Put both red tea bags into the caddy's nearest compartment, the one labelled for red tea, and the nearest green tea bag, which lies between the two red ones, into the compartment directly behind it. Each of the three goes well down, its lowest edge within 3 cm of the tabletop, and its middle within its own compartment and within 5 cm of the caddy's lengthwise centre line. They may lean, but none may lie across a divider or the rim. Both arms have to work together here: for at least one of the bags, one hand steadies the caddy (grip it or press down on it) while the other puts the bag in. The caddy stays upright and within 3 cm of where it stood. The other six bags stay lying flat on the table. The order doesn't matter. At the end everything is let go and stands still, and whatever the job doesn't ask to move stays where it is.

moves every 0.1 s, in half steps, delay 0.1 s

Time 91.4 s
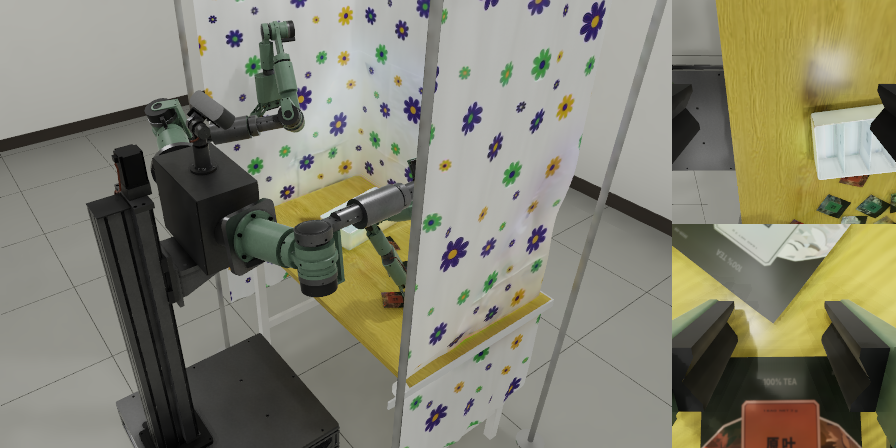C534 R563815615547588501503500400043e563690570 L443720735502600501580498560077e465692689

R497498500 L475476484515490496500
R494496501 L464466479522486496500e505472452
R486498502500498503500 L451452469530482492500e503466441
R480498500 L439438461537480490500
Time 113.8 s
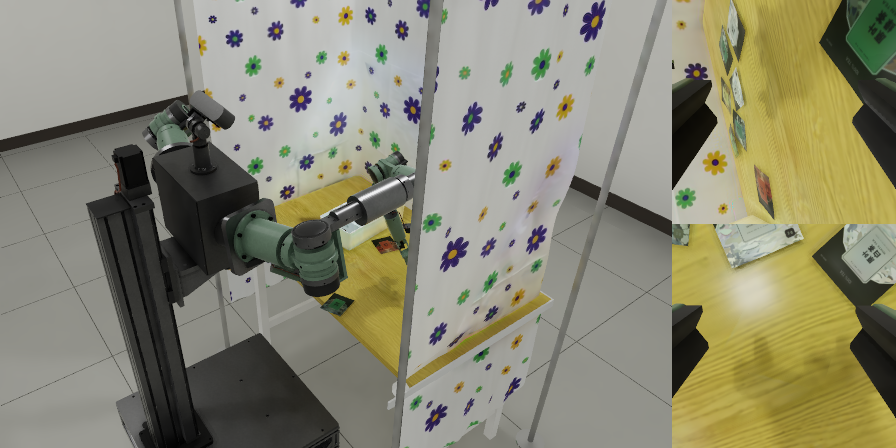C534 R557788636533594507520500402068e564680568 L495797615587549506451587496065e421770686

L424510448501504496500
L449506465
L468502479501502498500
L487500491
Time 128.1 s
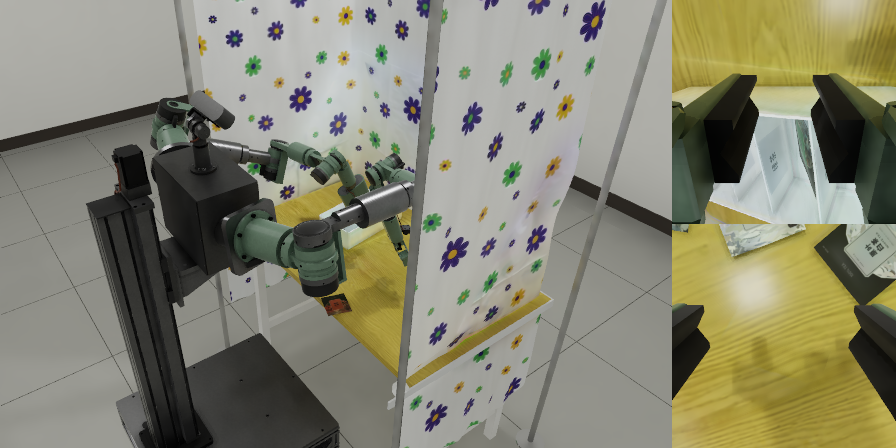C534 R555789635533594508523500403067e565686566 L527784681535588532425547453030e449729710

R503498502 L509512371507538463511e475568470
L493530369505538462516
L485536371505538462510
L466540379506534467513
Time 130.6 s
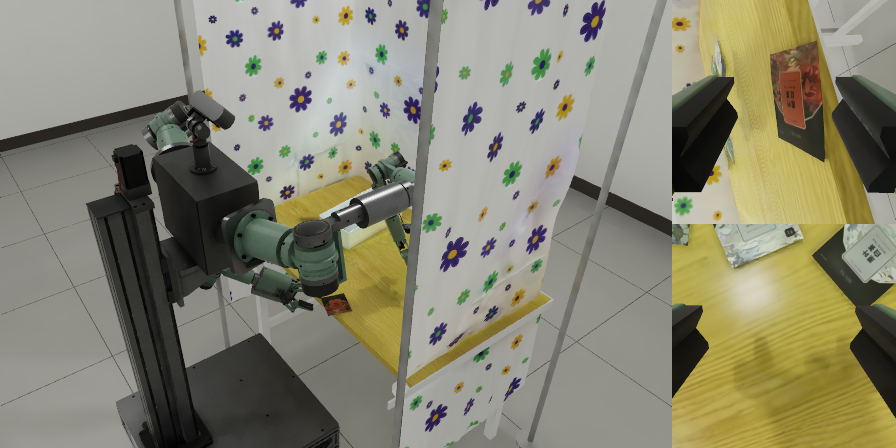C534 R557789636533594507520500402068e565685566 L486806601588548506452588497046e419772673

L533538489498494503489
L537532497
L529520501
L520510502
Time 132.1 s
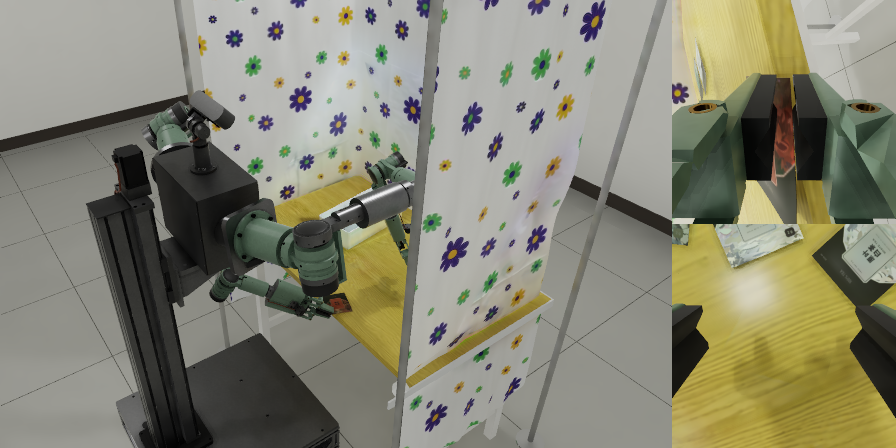C534 R557789636533594507520500402068e565685566 L495814599587549508451587495008e417773669

L506466502500500500493
L512462501500498500494
L519460501500498500495
L513476499e500500500
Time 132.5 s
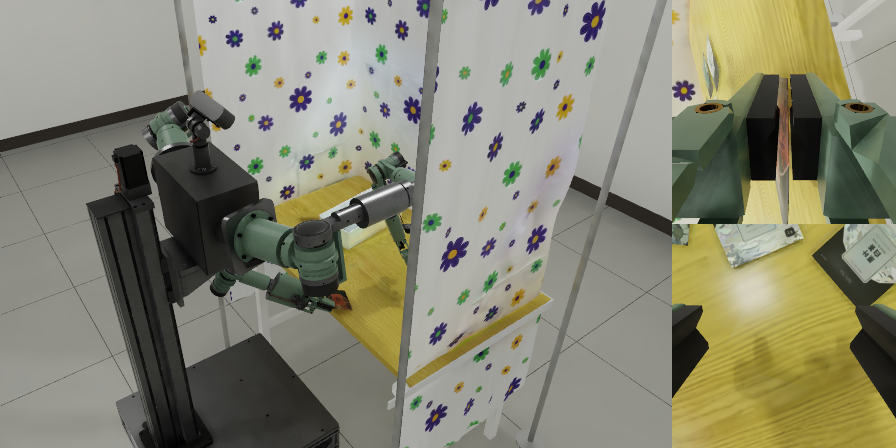C534 R557789636533594507520500402068e565685566 L496807599586550509451587495005e419771668

L504492501e493504503
hold
hold
hold
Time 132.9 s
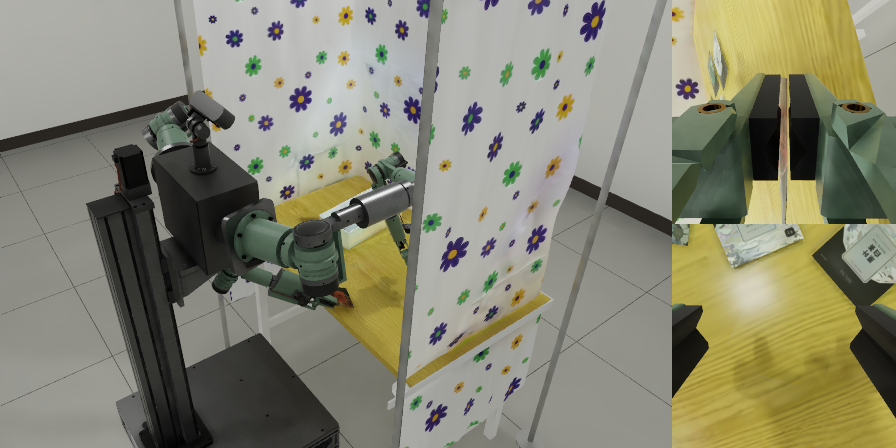C534 R557789636533594507520500402068e565685566 L498805600586550510451587495004e419771668

hold
L509498511
L516496522499500502497
L534492545498496503498
L550488563496494505498
L564480586497492508498
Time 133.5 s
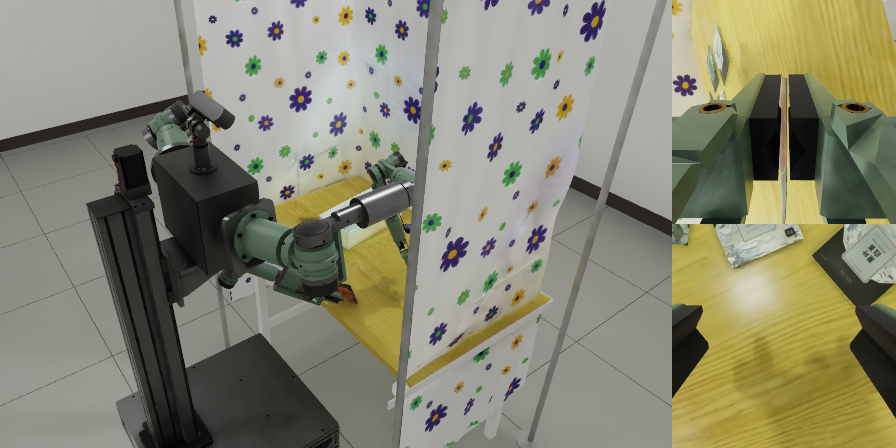C534 R557789636533594507520500402068e565685566 L503804606585551510449586493004e422770674

L573476600497490510498
L563466607495488514498
L551456611492484514498
L532444612492482519498
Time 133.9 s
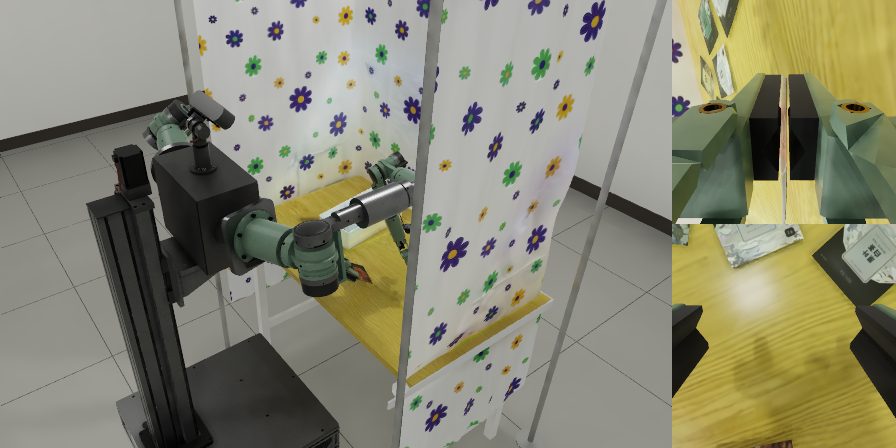C534 R557789636533594507520500402068e565685566 L516798627579559515442580486003e428765686

L518434612489480522498
L511428611489478522498
L505426612491478523498e547440544
L494432611488476526498e547438544
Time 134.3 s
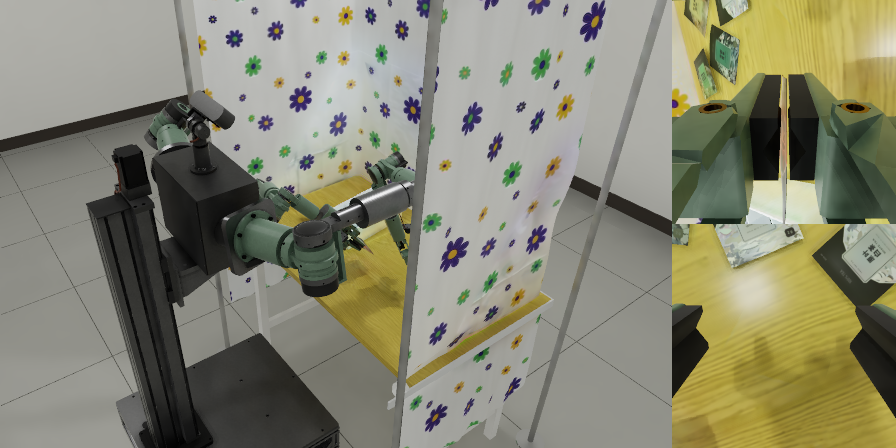C534 R557789636533594507520500402068e565685567 L520784652565573521433568471003e434757696

L486434611488474526498
R498500513502494497500 L468452605488470531498
R493500527506488495500 L450464600485468534498
R486500557517476487491 L445478583486472529498
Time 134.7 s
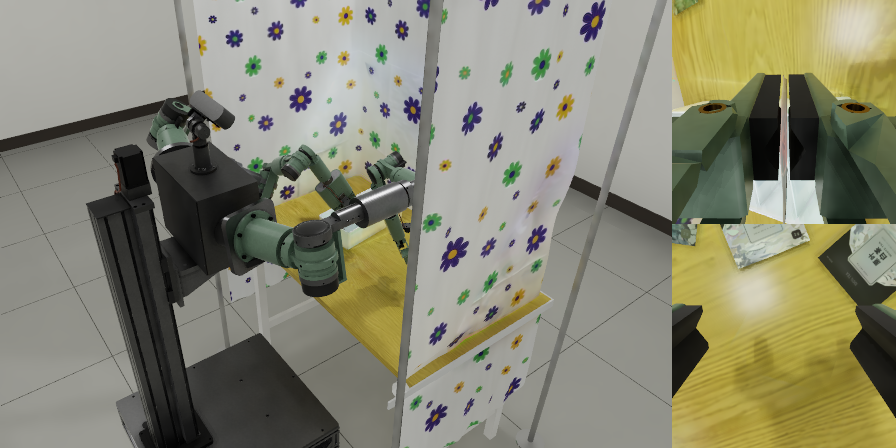C534 R556788638534594509523501403068e564686567 L514773676541588525428548451004e442746703

R481500580523466482491 L446490567488476526498
R472500601528454475481 L460496545493482520498e505480524
R470502614533448472488 L476496527496488512498e504482522
R467502617534444473482 L489496515496496505498
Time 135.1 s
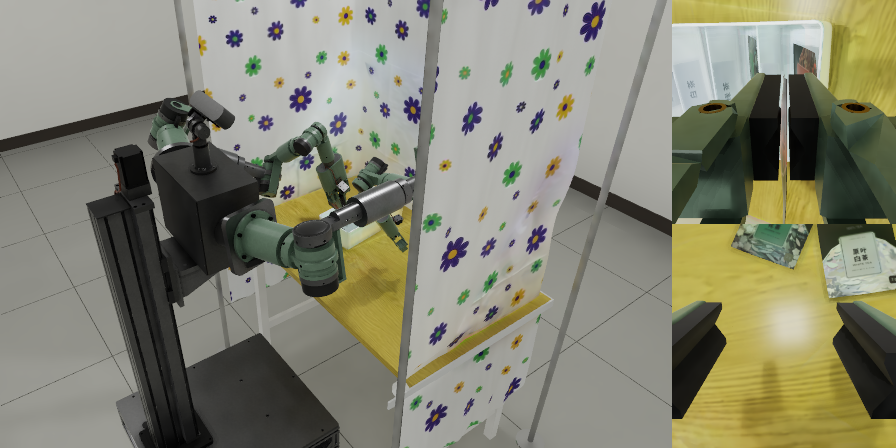C534 R552788657541583537551512415050e562687571 L504771689521595524430532436004e444741707

R469500615535444471489 L498498503
R466500616535444471481
R464504615534444470489
R467504614534444470482 Le502486514
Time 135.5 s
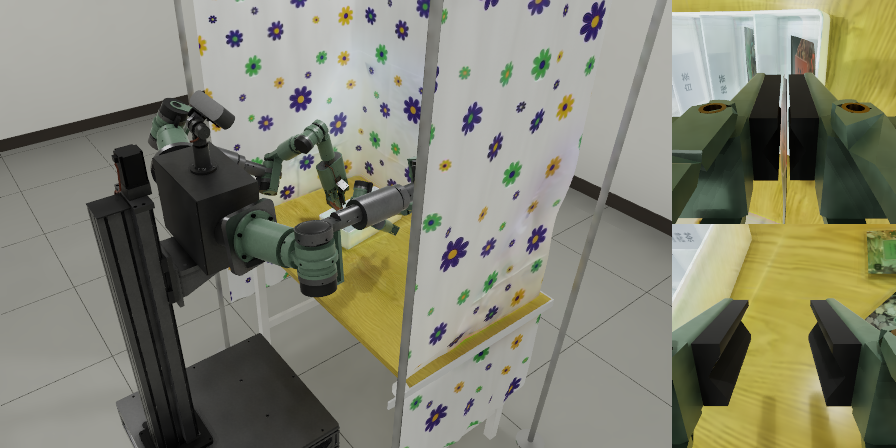C534 R545788683533559574585516449026e560696572 L503771690520595523430530435004e444740709

R465502613534446473490 Le503484517
R470504597529454477489
R474506585524460478500
R481506558516474484492e478562499
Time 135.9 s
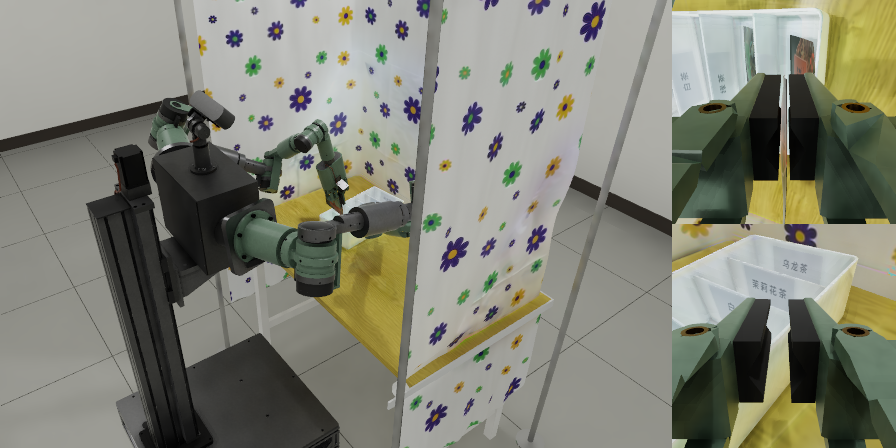C534 R539788707510534594599505487006e558712571 L503771690520595523430530435004e444739711

R487506532509484491500
R494502515504492495500
Le501490508
Le501490508
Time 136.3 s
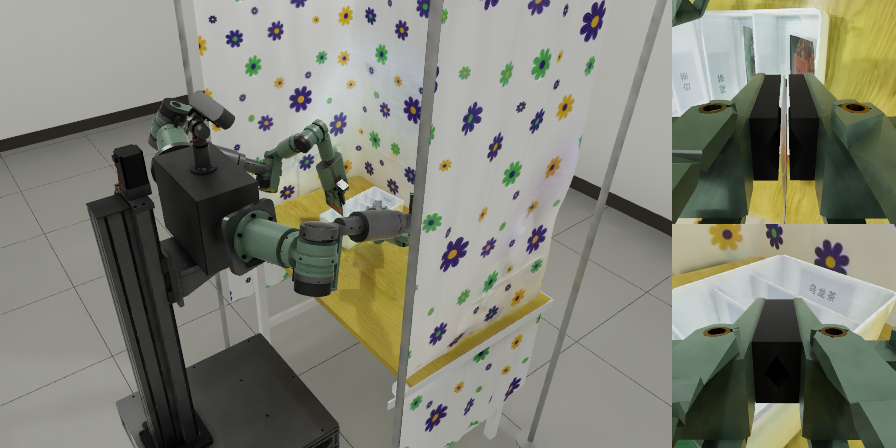C534 R537788713502528596600500498000e555721571 L503771690520595523430530435004e444739711

hold
hold
hold
R500508500
R500516500
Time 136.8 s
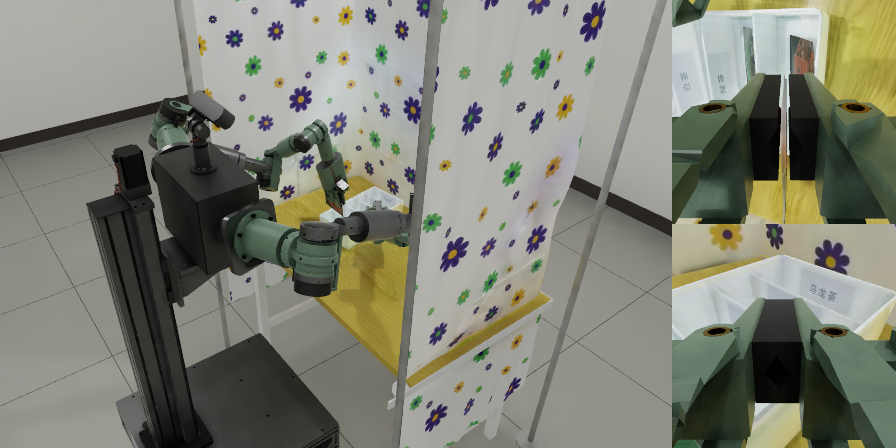C534 R537788713502528596600500498000e555721571 L503771690520595523430530435004e444738712

R497526500
R500530500
R500526500
R500520500
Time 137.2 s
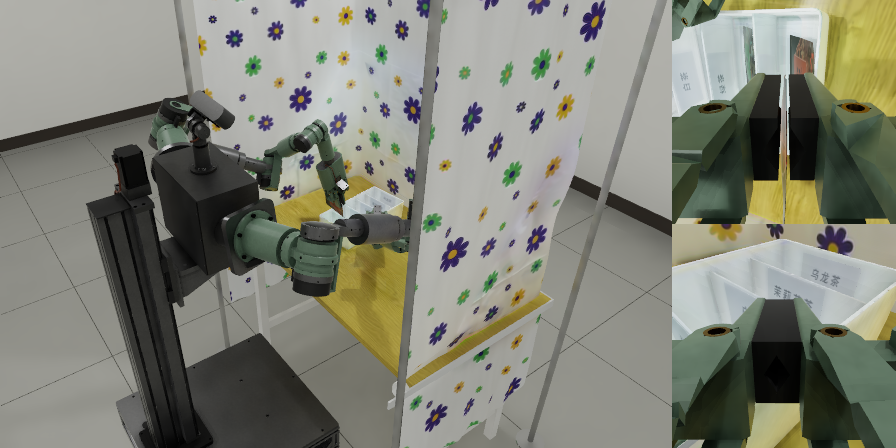C534 R537793714502527596600500498000e553726570 L503771690520595523430530435004e444738712

R498512499
R498510499
R498508499
R498506499
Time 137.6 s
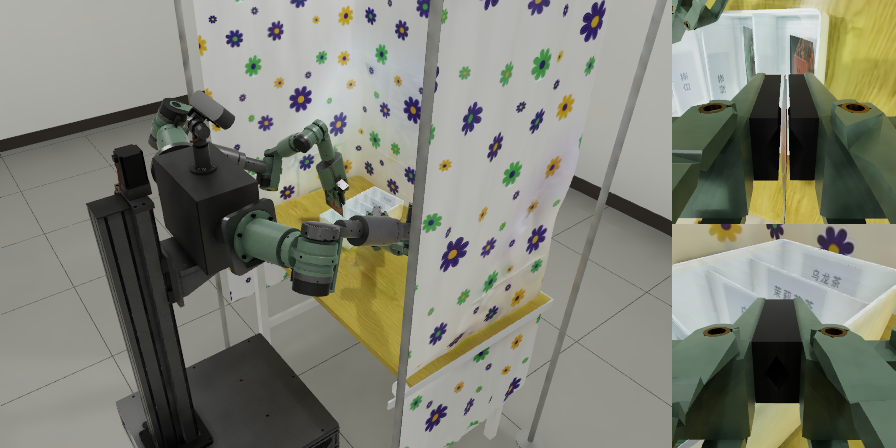C534 R536794714503526596600499498000e552728570 L503771690520595523430530435004e444738712

R500506497
R500506497
R500506497
R500504497
R500506497
R500506497
R498504499
R497506498
R497506498
R500504497
R500506497
R500506497 L502508501
R498506499 L503518502
R498506499 L509540509
R497504498 L511560513
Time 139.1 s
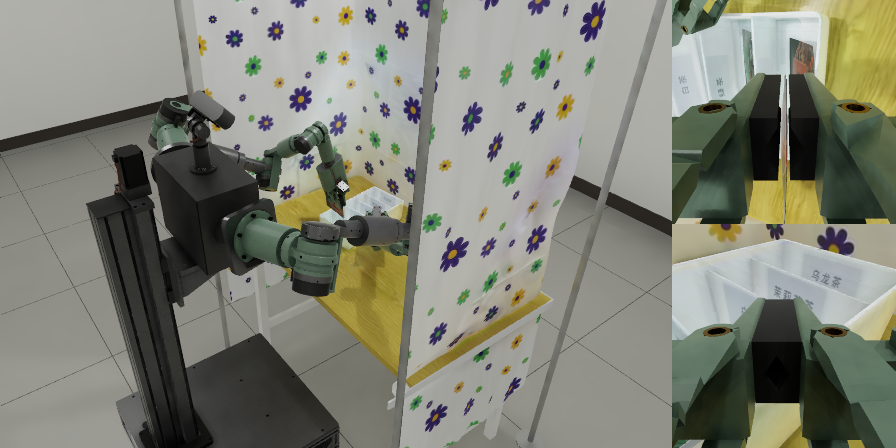C534 R536794714503526596600499498000e552728570 L504773690520595522430530435004e443739713

R500504497 L512570514
R500506497 L516574516
R497506498 L514564515
R497504498 L509554511
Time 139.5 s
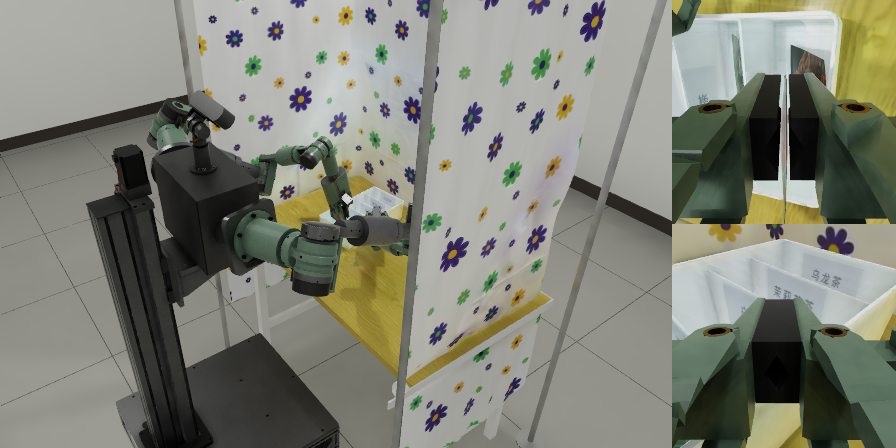C534 R536794714503526596600499498000e552728570 L508788693520595522430530435004e438745714

R498504499 L505534506
R498506499 L502518504
R500506497 L500508503502500501514
R500506497 L502502501502500501513
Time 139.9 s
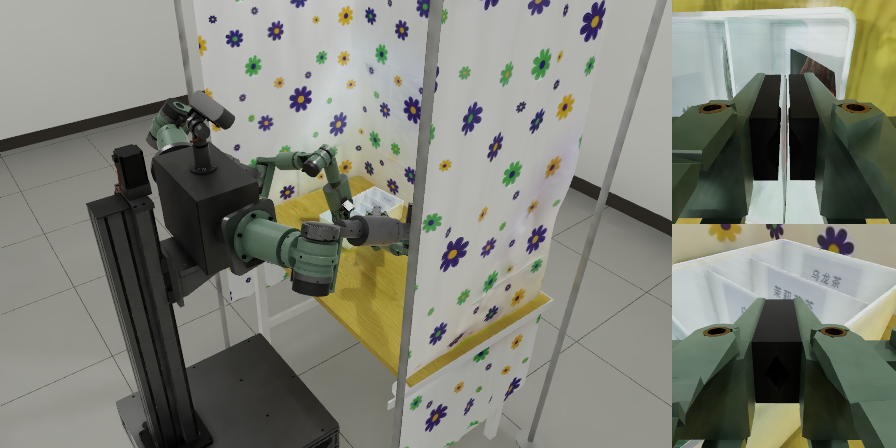C534 R536794715503526596600499498000e552728570 L509794694520595522430530435004e435747715

R497506498 L500500500500500500512
R497506498
R500504497
R500504497
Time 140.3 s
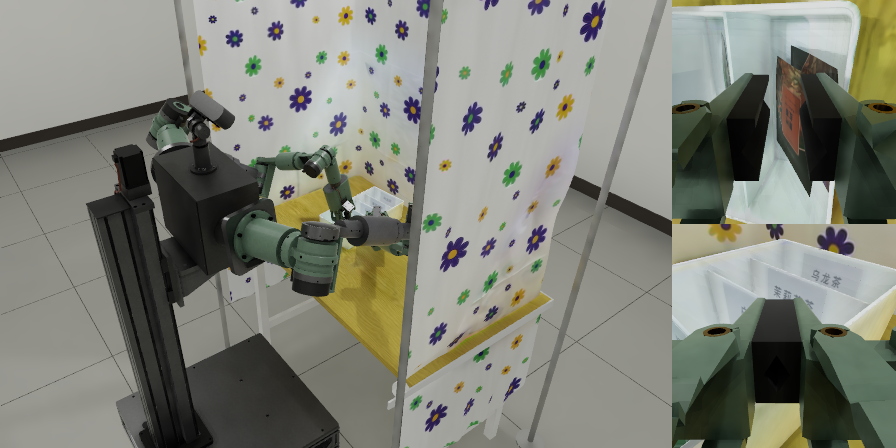C534 R536794714503526596600499498000e552728570 L509795695519595523431530435015e436747715

R497506498
R500506497
R498506499
R497506498
R497504498
R500504497
R500506497
R498506499
R497506498
R497506498
R500504497
R500504497
R497506498
R497506498
R500506497
R500506497
R497506498
R497506498 L500490497
R498504499 L498480496
R500506497 L494462491
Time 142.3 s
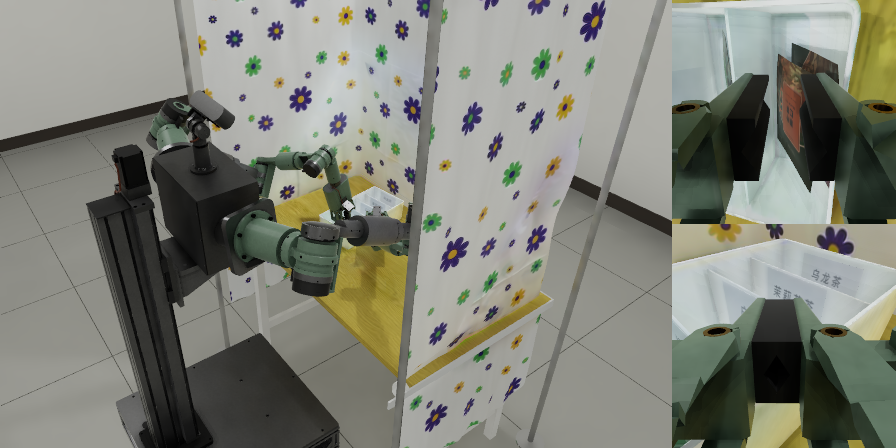C534 R536794714503526596600499498000e552728570 L508793695519595523430530435015e436746715

R500506497 L491446489
R497500498 L491436489500500500511
R497496498 L493430490500500500511
R498486496499500502514 L496440492500500500518
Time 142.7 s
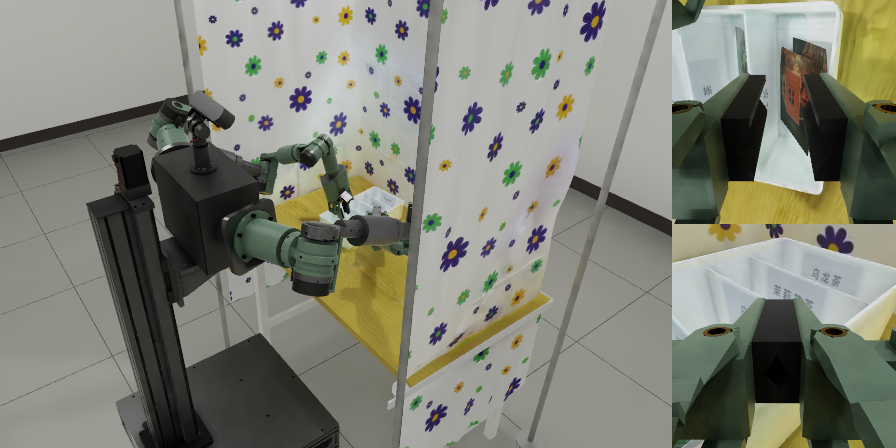C534 R536794714503527596600499497000e552727570 L506782693519595524430530435021e440742714

R499476494499500502507 L499452494500500500512
R503466492500500500513 L500468497500500500512
R504458491500500500507 L500480497498500499506
R502460487500500500520 L498490499
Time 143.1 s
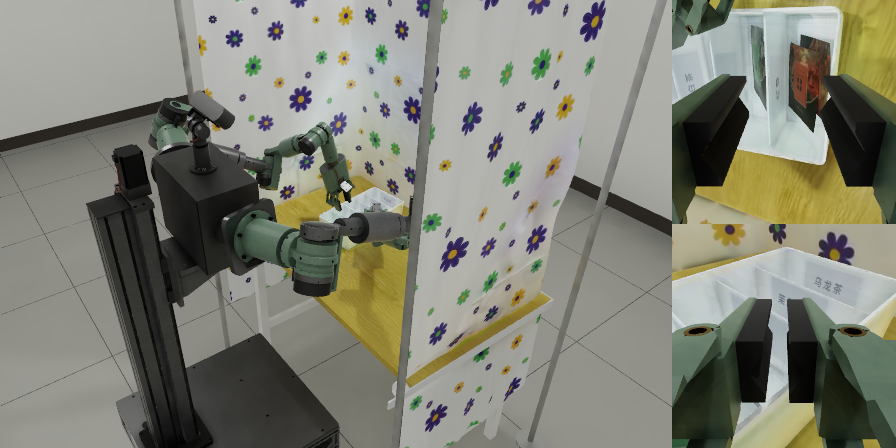C534 R535789712502528596600501498009e555722570 L506773692519595523430530435038e444737713

R502462487501500498517
R504470488500500500521
R503474490500500500512
R502480494500500500511
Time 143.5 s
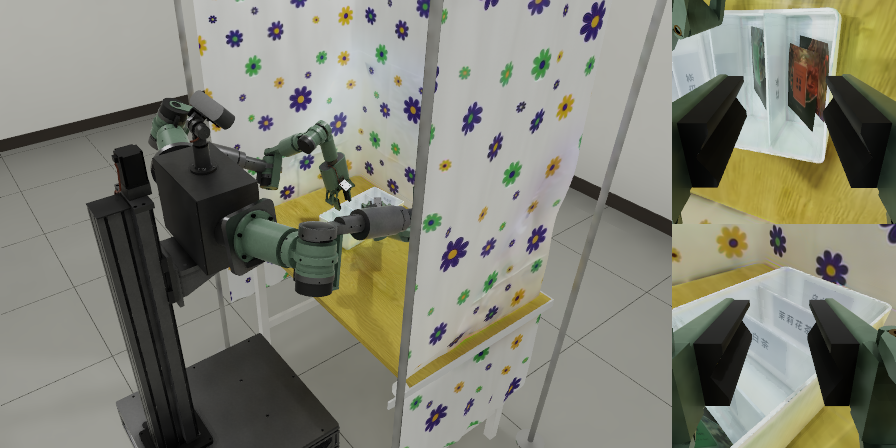C534 R536782710502528596600501498032e559714569 L506772691519595523430530435039e444737713

R501488496500500500506
R501494498
hold
hold
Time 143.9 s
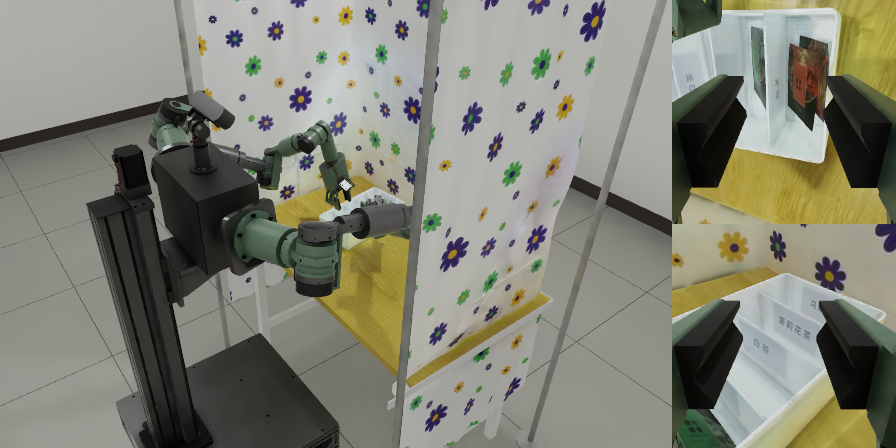C534 R536780709502528596600501498038e560712569 L506772691519595523430530435039e444737713

hold
hold
hold
hold
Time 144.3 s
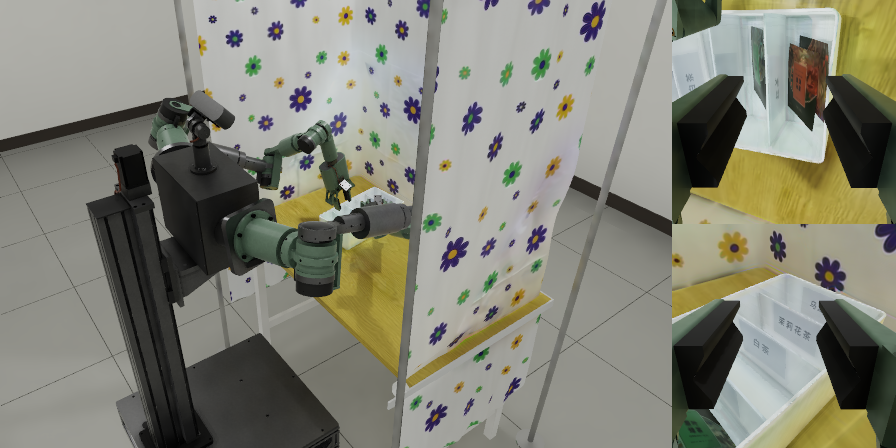C534 R536780709502528596600501498038e560712569 L506772691519595523430530435039e444737713

hold
hold
hold
hold
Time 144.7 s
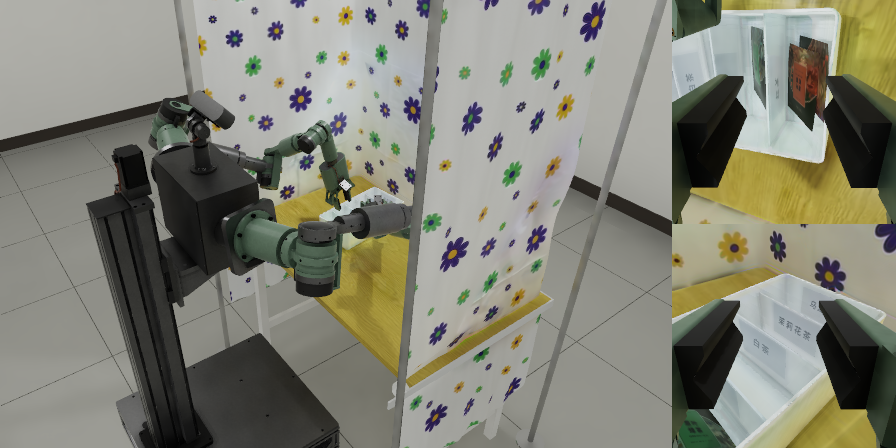C534 R536780709502528596600501498038e560712569 L506772691519595523430530435039e444737713

hold
hold
hold
hold
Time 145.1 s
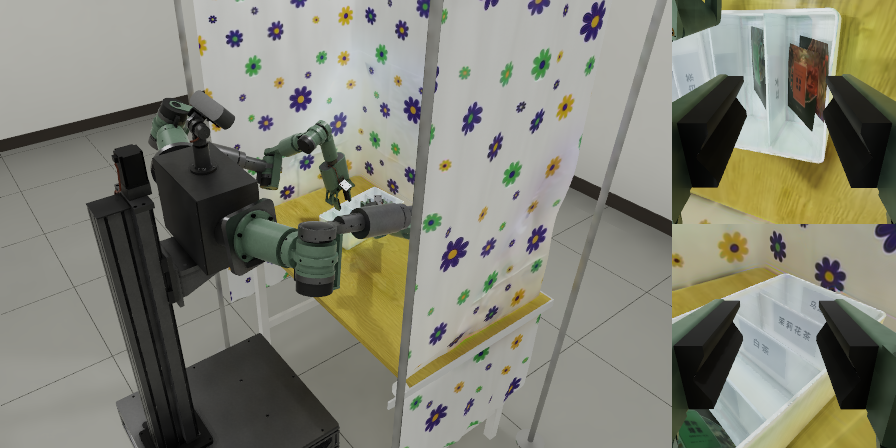C534 R536780709502528596600501498038e560712569 L506772691519595523430530435039e444737713

done
